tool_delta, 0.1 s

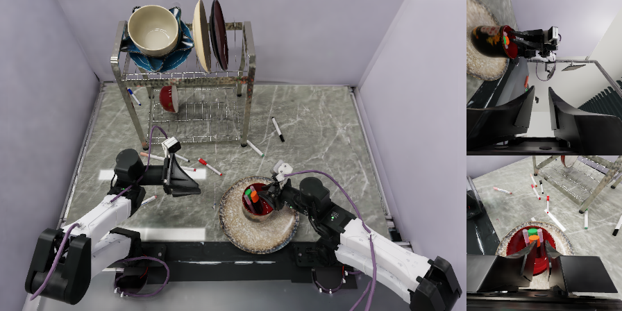R 106 822 360, -78 30 55, 58 1 82, 21. L -92 723 326, 100 0 2, 0 -100 0, 33. Camera 956, 2 86 51, 100 -2 0

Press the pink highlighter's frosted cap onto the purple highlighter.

R543500482500499500541 L500500500500500500501
